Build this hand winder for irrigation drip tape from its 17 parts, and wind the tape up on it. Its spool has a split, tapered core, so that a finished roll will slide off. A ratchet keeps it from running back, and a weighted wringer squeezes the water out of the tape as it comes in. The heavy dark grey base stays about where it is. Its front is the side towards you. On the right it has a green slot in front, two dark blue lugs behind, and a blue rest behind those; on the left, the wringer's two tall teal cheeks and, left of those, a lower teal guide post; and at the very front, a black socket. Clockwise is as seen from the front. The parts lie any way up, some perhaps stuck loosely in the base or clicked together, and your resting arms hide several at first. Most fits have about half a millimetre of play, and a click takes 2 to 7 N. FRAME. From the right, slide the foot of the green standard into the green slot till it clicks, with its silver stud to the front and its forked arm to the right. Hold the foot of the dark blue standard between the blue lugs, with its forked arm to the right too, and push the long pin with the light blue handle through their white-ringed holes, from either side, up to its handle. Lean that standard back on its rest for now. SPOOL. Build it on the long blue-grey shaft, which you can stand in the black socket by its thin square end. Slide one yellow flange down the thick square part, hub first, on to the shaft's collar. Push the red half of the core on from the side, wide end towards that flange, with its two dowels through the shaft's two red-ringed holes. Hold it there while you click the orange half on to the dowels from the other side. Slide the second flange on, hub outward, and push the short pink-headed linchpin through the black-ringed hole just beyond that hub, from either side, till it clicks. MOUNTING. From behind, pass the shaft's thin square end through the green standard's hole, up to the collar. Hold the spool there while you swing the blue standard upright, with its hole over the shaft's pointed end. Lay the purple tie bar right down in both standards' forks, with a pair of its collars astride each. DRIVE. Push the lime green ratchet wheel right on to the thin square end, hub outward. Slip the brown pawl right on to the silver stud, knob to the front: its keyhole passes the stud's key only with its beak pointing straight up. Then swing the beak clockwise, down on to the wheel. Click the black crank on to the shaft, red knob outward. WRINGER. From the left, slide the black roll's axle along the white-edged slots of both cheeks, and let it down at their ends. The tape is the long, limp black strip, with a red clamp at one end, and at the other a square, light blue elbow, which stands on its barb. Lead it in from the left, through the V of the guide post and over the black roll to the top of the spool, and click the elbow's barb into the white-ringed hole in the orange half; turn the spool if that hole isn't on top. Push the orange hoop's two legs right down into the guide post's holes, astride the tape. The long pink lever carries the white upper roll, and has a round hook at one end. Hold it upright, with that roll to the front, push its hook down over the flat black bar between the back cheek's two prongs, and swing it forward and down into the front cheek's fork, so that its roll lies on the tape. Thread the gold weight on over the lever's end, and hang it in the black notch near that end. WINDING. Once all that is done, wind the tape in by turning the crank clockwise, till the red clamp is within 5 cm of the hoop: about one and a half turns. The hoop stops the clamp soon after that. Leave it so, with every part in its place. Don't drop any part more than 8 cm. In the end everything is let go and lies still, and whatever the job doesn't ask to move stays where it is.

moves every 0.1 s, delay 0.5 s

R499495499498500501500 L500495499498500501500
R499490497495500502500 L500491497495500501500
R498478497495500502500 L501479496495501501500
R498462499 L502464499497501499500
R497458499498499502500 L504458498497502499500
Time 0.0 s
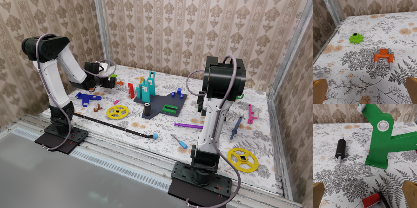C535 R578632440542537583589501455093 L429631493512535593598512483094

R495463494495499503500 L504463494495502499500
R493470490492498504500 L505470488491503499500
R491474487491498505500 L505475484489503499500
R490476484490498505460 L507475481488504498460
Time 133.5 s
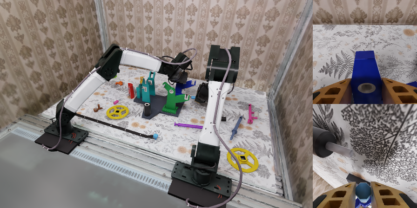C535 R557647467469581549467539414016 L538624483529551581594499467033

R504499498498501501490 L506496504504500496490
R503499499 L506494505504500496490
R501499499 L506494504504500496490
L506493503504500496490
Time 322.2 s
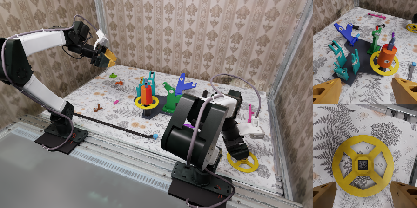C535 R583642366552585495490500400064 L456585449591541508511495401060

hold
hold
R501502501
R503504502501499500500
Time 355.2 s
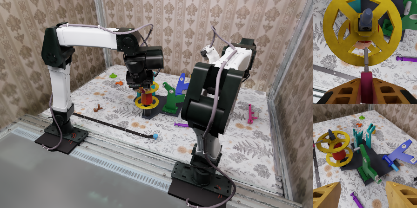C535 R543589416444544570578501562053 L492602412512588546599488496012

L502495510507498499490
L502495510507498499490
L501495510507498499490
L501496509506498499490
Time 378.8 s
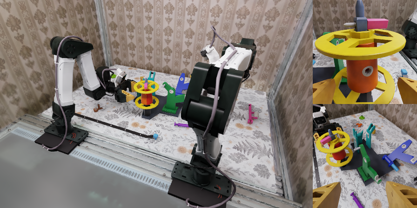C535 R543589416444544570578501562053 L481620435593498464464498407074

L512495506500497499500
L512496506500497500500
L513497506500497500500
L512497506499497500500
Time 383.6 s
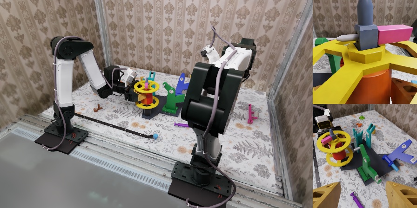C535 R543589416444544570578501562053 L493619433594502467467496406051

L499498498502501498500
L499498498502501497500
L499497498502501497500
L499496498502501498500
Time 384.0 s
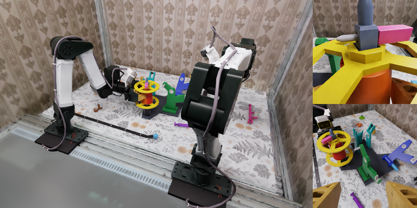C535 R543589416444544570578501562053 L493619433594502467467496406051

L499496498
L499495498
L499493499
L499492499
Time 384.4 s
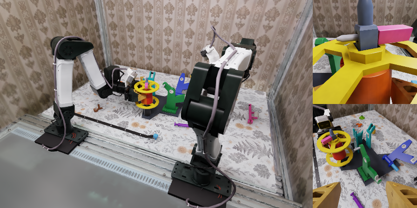C535 R543589416444544570578501562053 L493619433594501467467496406052

L499490499
L499488498
L499487498
L499485498
L499483498502501498500
L499481498502501497500
L499479498502501497500
L499477498503501496500
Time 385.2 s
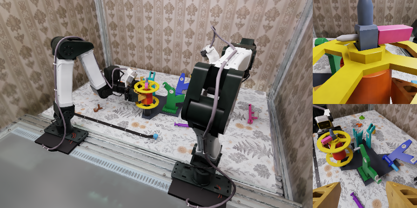C535 R543589416444544570578501562053 L493619433594502467467496406052

L499476498503501496500
L499474498504501495500
L499472498504502495500
L499471498505502494500
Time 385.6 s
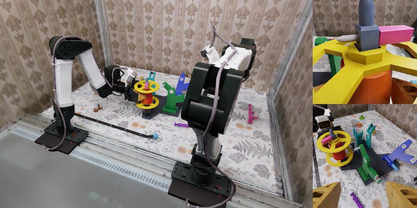C535 R543589416444544570578501562053 L493619433594503467467495406052

L499469497506502493500
L499468497506502492500
L499468497506502492500
L499468498506502493500
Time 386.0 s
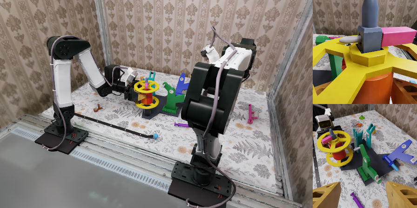C535 R543589416444544570578501562053 L493619433595504468468492406052

L499468498506502493500
L499467498506502493500
L499468498507502492500
L499469498507502492500
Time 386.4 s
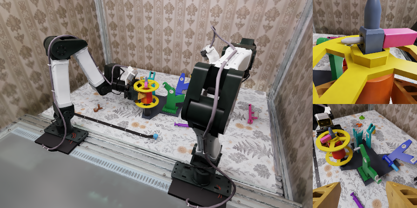C535 R543589416444544570578501562053 L493617433595505468468491406052

L499468498507502492500
L499467498507502492500
L499467497507502492500
L499467497507502492500
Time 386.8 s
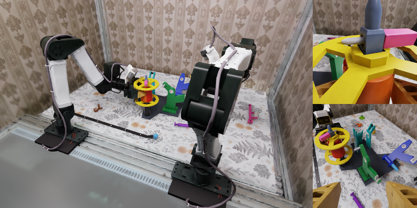C535 R543589416444544570578501562053 L493615433595505468468490406052

L499467498507502492500
L499467498507502492500
L499467497507502492500
L499466497507502492500
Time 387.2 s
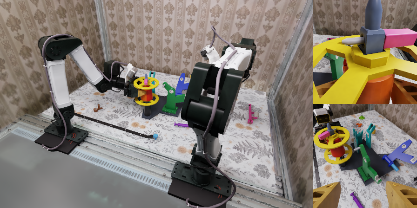C535 R543589416444544570578501562053 L493614433595505468468490406052

L499466497507502492500
L499466497507502492500
L499468497507502492500
L499470497507502492500
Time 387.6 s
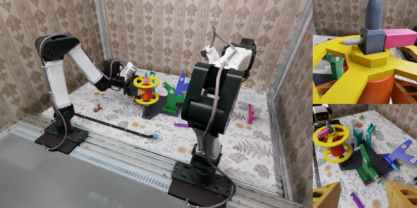C535 R543589416444544570578501562053 L493612433595505468468490406052

L499471497507502492500
L499472497507502491500
L499472497507502491500
L499474498507502492500
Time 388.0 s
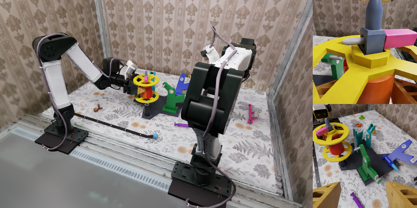C535 R543589416444544570578501562053 L493610433595505468469490406052

L500479498507502493500
L500486499505502495500
L500494500504501497500
hold
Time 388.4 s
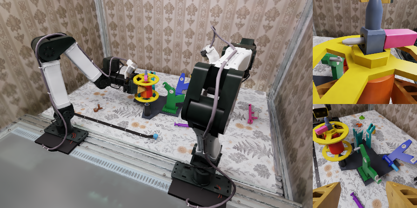C535 R543589416444544570578501562053 L493609433595505468469490406052

hold
hold
hold
hold
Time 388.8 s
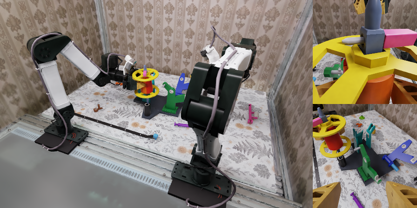C535 R543589416444544570578501562053 L493603432594501466466496406052

hold
hold
hold
hold
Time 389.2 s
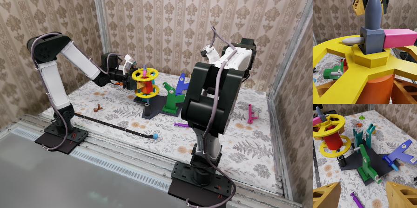C535 R543589416444544570578501562053 L493603432594501466466497406052

L500501501499500500490
hold
hold
hold
